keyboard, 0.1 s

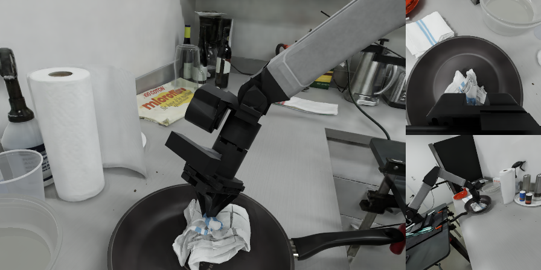R 37 364 366, -40 86 -33, -65 -1 76, 8. Camera 434, 3 47 88, 100 -7 0

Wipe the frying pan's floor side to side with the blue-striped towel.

> a3 f1 s9 x8
